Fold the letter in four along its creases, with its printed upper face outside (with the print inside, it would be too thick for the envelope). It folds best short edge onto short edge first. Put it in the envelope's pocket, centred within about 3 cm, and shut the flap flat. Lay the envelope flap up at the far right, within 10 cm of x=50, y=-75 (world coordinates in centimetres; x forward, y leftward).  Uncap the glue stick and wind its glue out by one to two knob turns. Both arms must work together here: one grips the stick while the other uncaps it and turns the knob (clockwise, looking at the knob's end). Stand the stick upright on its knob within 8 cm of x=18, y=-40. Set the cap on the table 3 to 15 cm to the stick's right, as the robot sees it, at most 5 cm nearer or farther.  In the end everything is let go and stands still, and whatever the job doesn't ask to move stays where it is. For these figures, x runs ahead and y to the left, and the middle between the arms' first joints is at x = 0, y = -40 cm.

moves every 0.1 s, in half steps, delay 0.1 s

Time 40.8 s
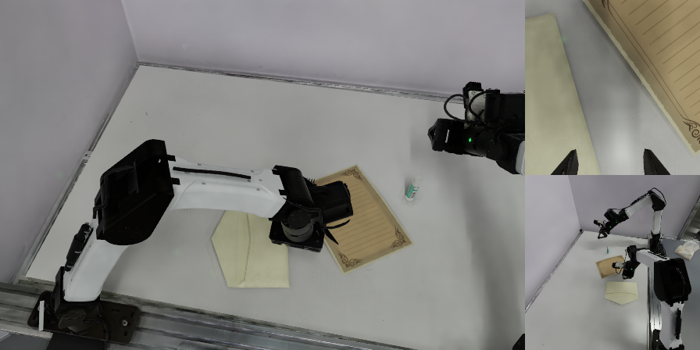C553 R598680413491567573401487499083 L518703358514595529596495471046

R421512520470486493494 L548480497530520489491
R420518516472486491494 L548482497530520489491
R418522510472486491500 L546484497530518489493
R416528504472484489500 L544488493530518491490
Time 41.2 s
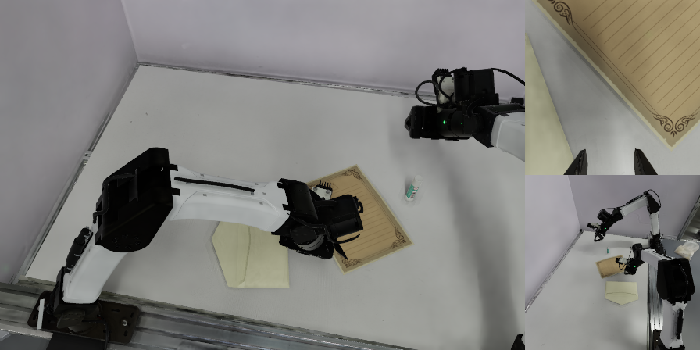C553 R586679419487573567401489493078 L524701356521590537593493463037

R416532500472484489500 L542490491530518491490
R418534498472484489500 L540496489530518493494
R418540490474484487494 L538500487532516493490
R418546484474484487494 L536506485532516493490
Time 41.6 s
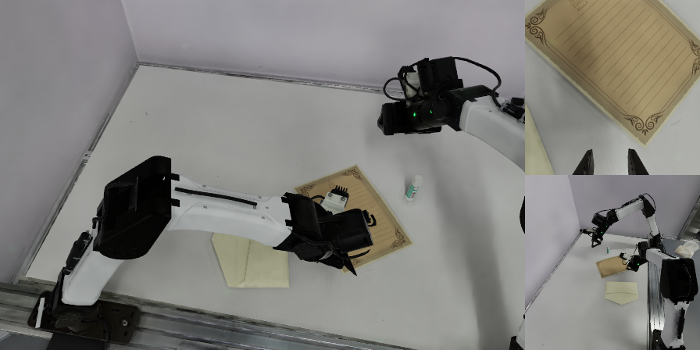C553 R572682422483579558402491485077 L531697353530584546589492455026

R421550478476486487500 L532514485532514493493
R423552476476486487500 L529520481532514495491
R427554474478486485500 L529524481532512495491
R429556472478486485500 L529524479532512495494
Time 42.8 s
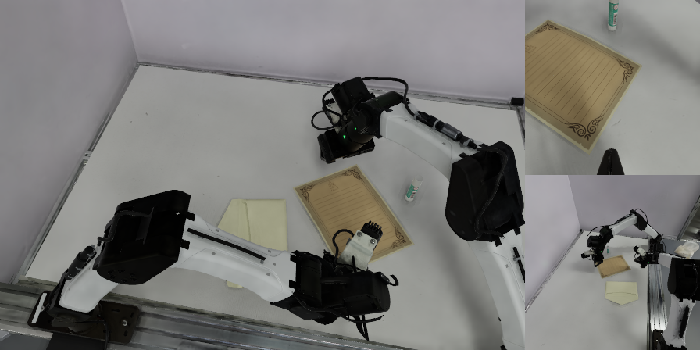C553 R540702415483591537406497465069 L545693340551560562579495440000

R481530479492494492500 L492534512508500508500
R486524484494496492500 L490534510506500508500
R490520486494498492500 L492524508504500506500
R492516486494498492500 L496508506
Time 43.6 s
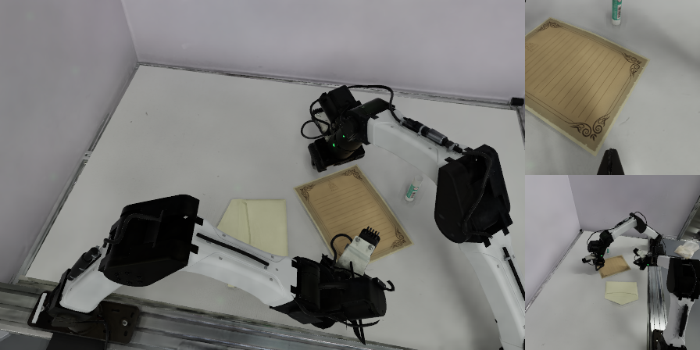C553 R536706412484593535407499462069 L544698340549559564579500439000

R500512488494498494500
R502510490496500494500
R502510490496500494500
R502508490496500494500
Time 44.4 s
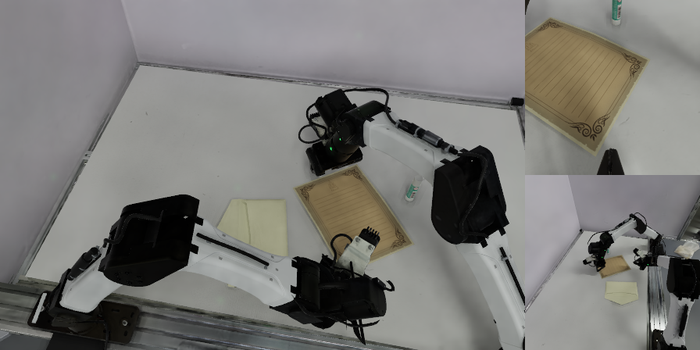C553 R535708411486594532408500461069 L544698340549559564579500439000

hold
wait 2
R494500510 L526510511498508500500
R490500516 L549524521498518502500
R490502514 L573536528498528502500
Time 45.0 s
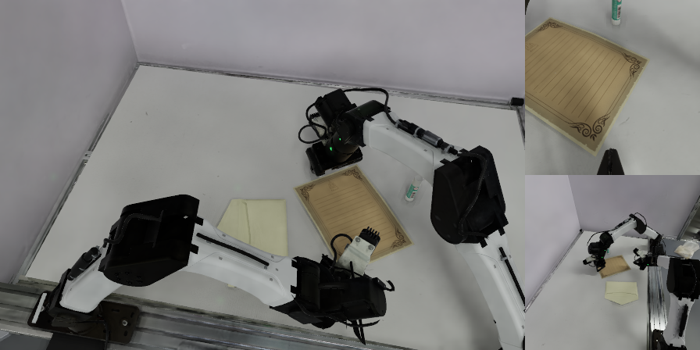C553 R535708412486593533408500461069 L544698341550559563579500438000

R496504504 L591546534498534502500
R502504494 L573536522498530500500
R500510496 L572530512496534498500
R500516498 L568522504496534496500
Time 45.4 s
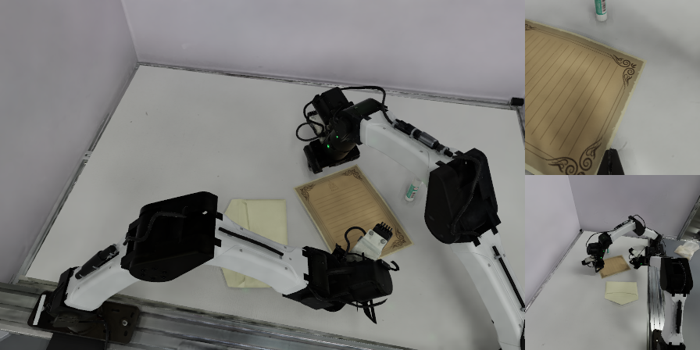C553 R534709413486594533408500461069 L552706347554562557571503430000

R500518498 L568516502496532496500
R500524498 L558524506498522496500
R500530498 L544526503498516496500
R500536496 L538526499498512494500
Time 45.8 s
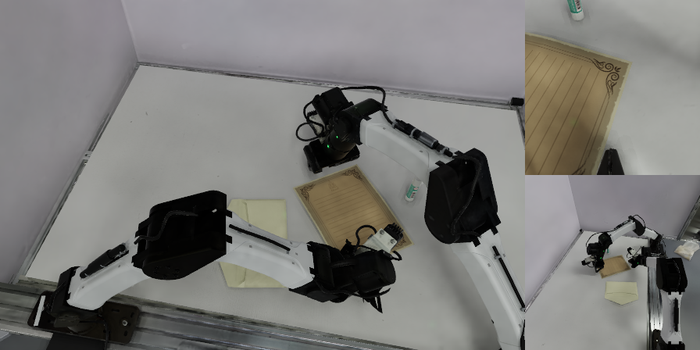C553 R534709413486593533408500461069 L558709348558563551565502424000

R500534496 L534522499498510494500
R500532498 L530516501498506494500
R500530498 L530512501498506492500
R500530498 L526512503498504492500
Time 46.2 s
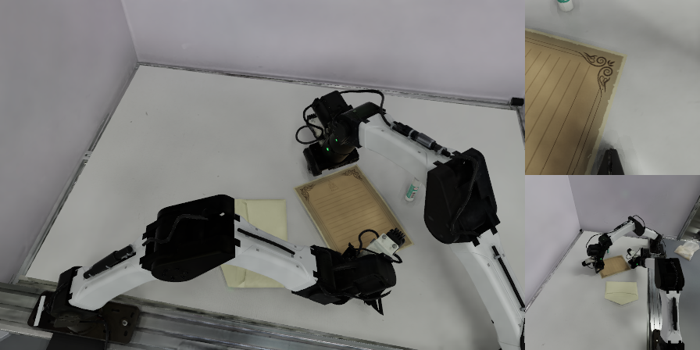C553 R534711413486593533408500461069 L559713348559564550563502422000

R500532496 L522518503498504494500
R500532496 L520522501498504496500
R502528496 L516522500
R502524496 L514522500
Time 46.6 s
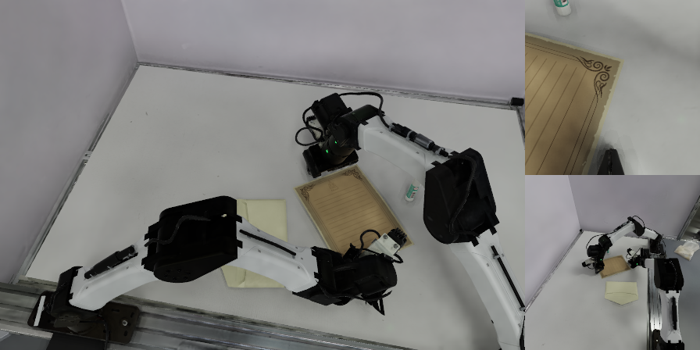C553 R534713413486593533408500461069 L561713348561562550563500422000

R500520496 L510522500
R500518496 L510522500
R502518494 L510522500
R502518494 L510522500
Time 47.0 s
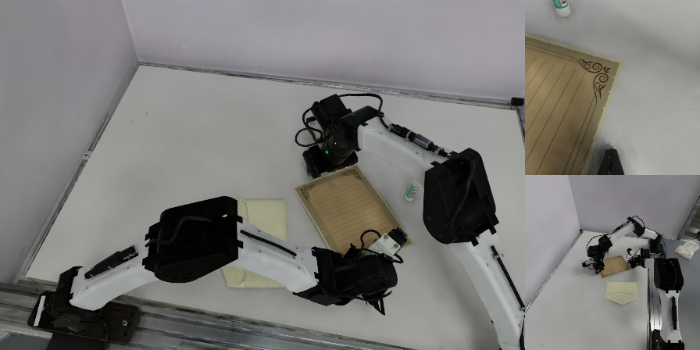C553 R534714413486593533408500461069 L561713348561561550563500422000

R500512496 L508522500
R502512492 L500522500498504504500
R504512490494502498500 L494522498498504506500
R504512488494502498500 L492520498498502506500
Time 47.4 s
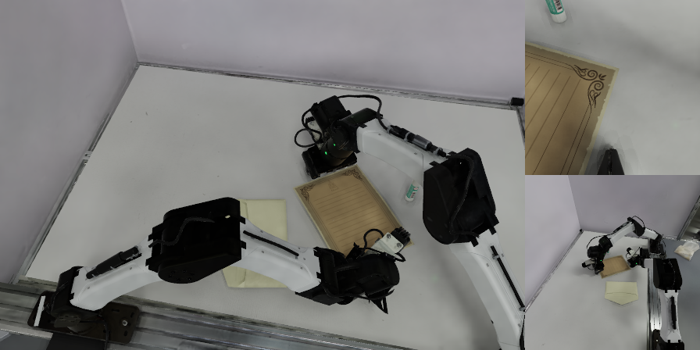C553 R533714414486593535408501461068 L563713348563560550562499422000

R504512488494500500500 L490520498498502506500
R504512488494500498500 L490520498498502506500
R504512488494500498500 L490520498500502508500
R506512488494500498500 L490520498500502508500
R504512488494500498500 L488520498500500508500
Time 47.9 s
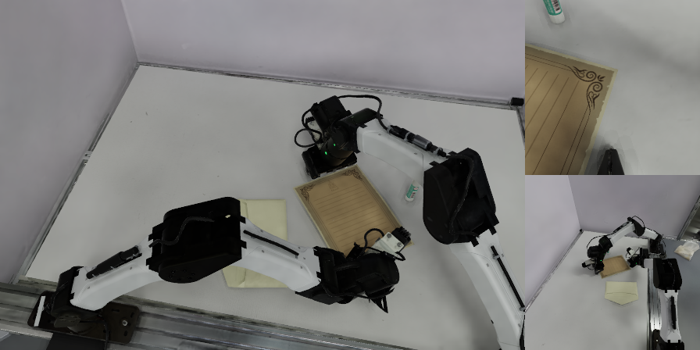C553 R533714414486593535408501461068 L564713348564559549562498421000

R504512488494500498500 L490518502498500506500
R504510490494500498500 L492516508498500506500
R504512488494500498500 L488516516498500506500
R504512488494500498500 L483516526500500506500
R504512488494500498500 L475516539500500508500
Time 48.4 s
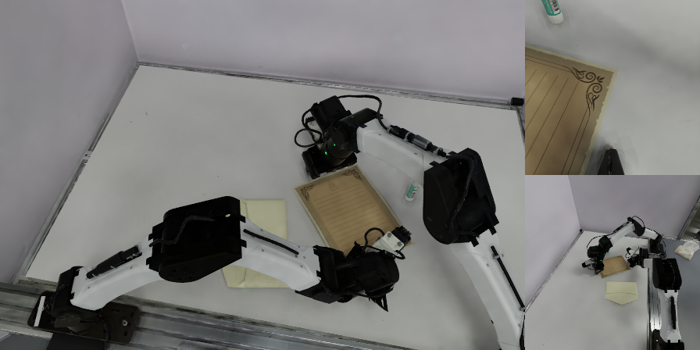C553 R533714414486593535408501461068 L564713349565560548561497421000

R504512488494500498500 L469516549502498508500
R504512488494500498500 L460518555502498508500
R504510488494500498500 L454518559502498510500
R504510488494500498500 L450518555502498512500
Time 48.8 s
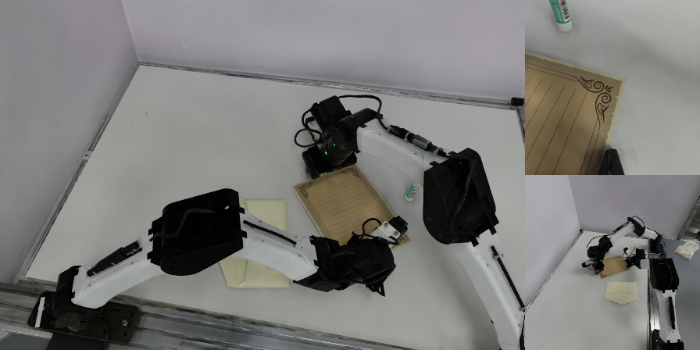C553 R533714414486593535408501461068 L564713355566558547560496420000

R504512488494500498500 L449516551500498514500
R504510488494500498500 L449516547502496516500
R506512488494500498500 L451518535502496516500
R506510488494500498500 L453518529502496516500
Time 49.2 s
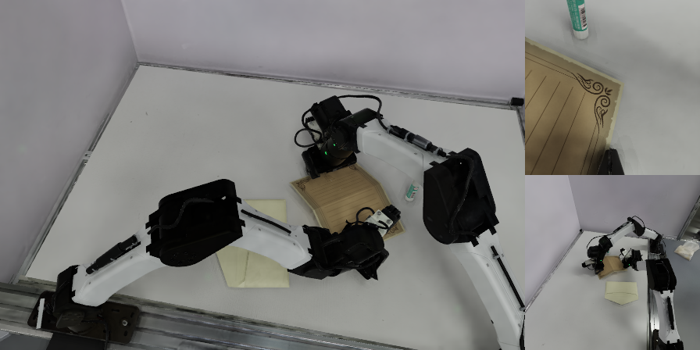C553 R533714414486592535408501461068 L562713361567557547560495420000

R506510488494500498500 L453520523500496516500
R506510488494500498500 L453518523500496516500
R506510488494500498500 L451518527500496516500
R506510488494500498500 L451518531500494518500
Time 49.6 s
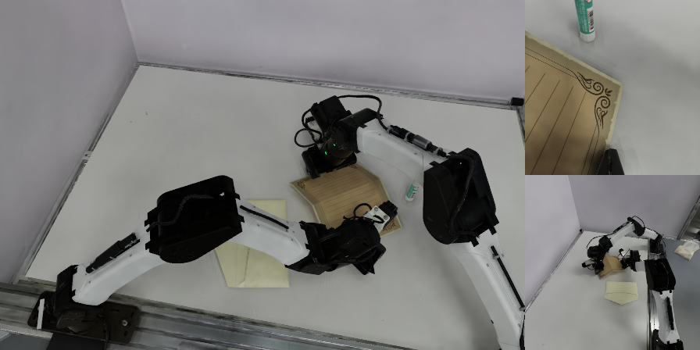C553 R533714414486592535408501461068 L561713363568557546559495420000

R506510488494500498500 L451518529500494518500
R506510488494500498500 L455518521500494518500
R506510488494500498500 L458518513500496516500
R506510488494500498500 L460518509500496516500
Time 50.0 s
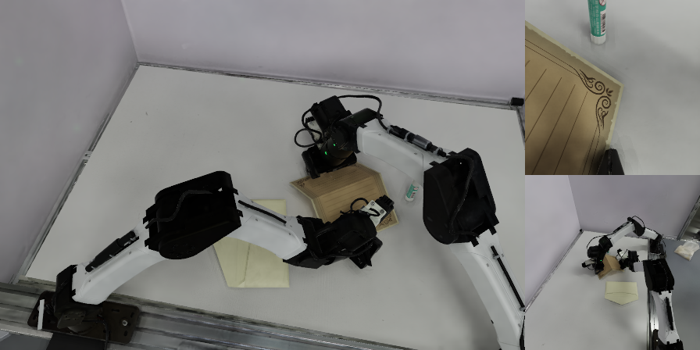C553 R533714414486592535408501461068 L560713367567557547560495420000

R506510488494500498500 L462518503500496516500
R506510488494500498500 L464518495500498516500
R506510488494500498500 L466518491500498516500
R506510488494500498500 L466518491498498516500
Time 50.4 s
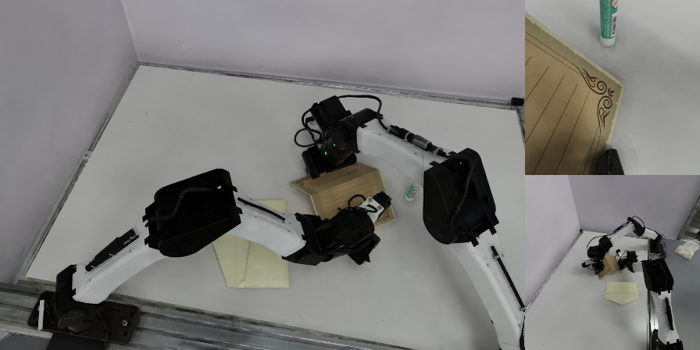C553 R533714414486592535408501461068 L559713369567557548561496421000

R506512488494500498500 L466518491498498516500
R502488494494500498500 L482510496498498516500
R500464500494500498500 L502498500498498514500
R502464498494500498500 L506500498498498514500
R500464498 L506500498498496510500
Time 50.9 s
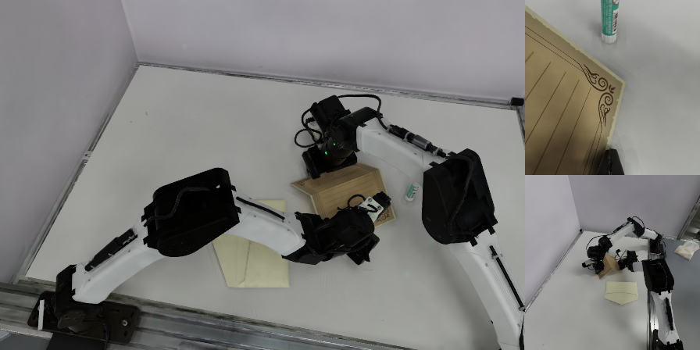C553 R534714414487594533408501461068 L558713369564560548561498421000

R502466490 L506494498500494504500
R504466484 L506488498500492502500
R511466472 L506488502500488500500
R513466466 L506488504500482500500
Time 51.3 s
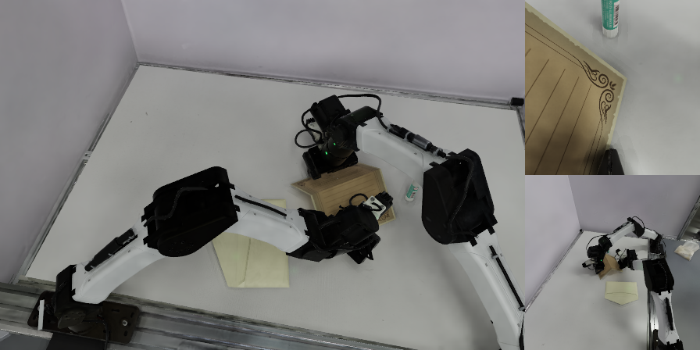C553 R535714412488594532408501461068 L558713369561563548561500421000

R513476462492500498500 L508488504500478498500
R513484462482500494500 L510488502500476496500
R513484458472500489500 L512488500500474494500
R517484452466500487500 L514488500500474494500
